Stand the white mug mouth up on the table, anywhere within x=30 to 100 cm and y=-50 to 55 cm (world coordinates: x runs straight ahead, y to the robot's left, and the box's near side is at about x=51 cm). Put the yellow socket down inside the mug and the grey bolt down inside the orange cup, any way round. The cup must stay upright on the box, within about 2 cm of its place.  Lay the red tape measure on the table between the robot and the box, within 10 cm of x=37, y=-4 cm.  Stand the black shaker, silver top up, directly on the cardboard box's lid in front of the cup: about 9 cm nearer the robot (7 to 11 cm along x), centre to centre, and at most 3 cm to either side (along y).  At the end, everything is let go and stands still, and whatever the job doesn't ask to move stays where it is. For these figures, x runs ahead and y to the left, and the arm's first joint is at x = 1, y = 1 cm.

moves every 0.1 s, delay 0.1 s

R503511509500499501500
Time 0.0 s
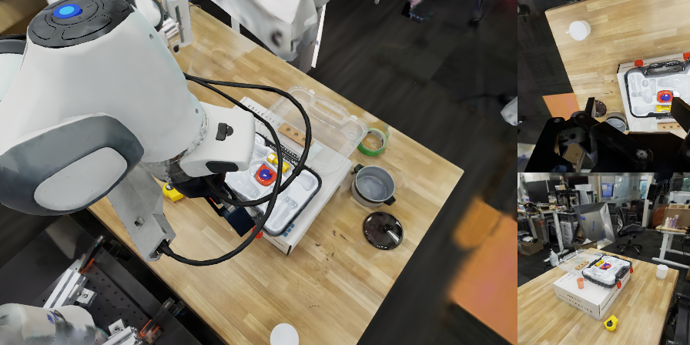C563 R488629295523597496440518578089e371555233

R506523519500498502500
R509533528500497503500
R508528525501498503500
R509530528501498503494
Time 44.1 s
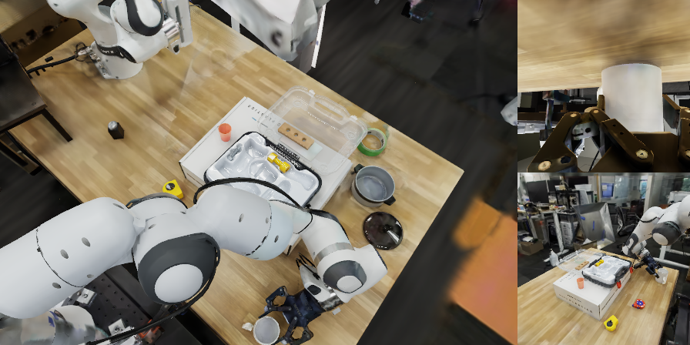C563 R504744253425550457549500413067e461639284

R501500506499501503490
R500500506
R500500506
R501500506
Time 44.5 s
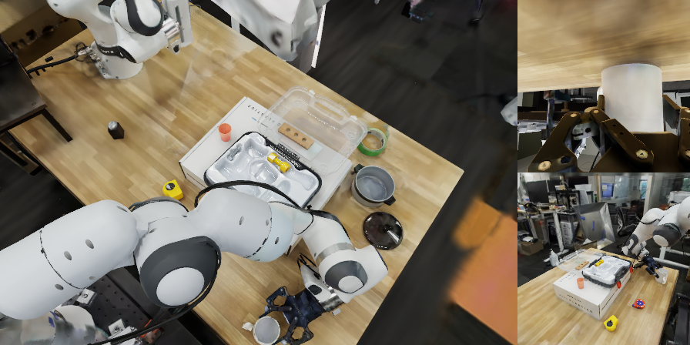C563 R504745253423549458548500412067e462641284

R503500506
R504500506
R504500506
R503500504
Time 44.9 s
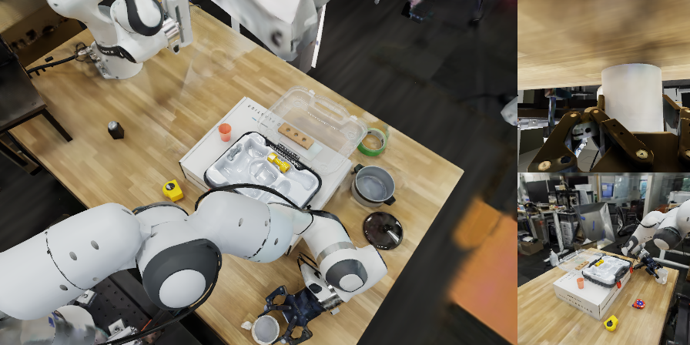C563 R503745254422546457548500413067e462644283

R502500502
hold
hold
hold
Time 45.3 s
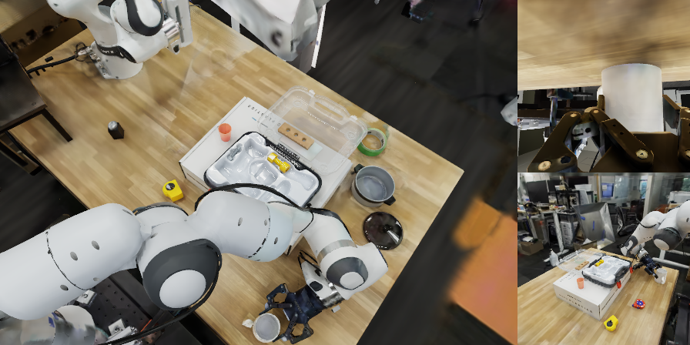C563 R504745255423547457549501413067e462644283

R500500499500500499522
R500500499500500499522
R500500499500500499522
R500499499500500499516
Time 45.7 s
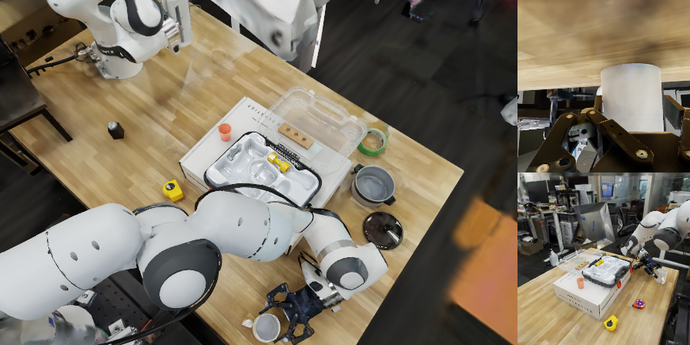C563 R504745255423547457549501413078e462644283

R499499499500500500507
R499498499
R499498500
R499498500
R499498500
R499498500
R500498500
R500498501
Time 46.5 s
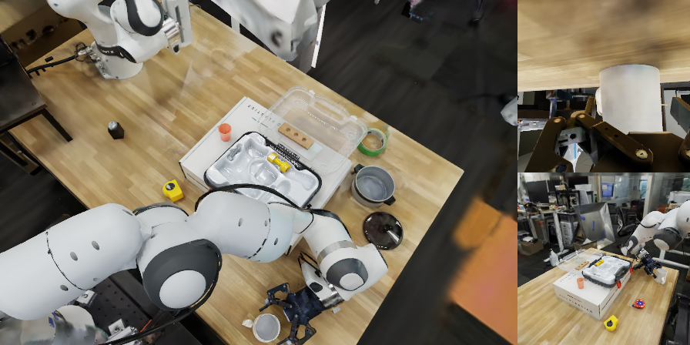C563 R504745255423547457548500413089e462644283

R506476504
R512455507
R515440513503498500500
R515432518506496500500
